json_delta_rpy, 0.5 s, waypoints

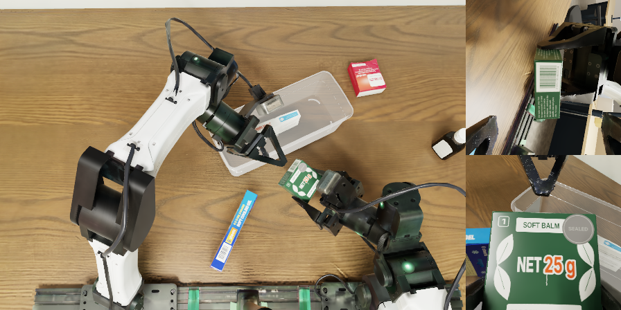R 212 -114 161, 59 71 -39, 80 -58 15, 62. L 255 -40 205, -45 -76 -46, -36 -32 88, 70. Camera 25 34 900, 32 0 -95, -1 -100 0

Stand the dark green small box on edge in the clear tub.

{"right": {"position": {"x": -0.1, "y": 0.0, "z": -0.1}, "rotation": {"roll": 0.2, "pitch": -0.1, "yaw": 0.3}, "grip": 0.61}, "left": {"position": {"x": -26.0, "y": -34.0, "z": -21.9}, "rotation": {"roll": -0.1, "pitch": -0.7, "yaw": -0.2}}}
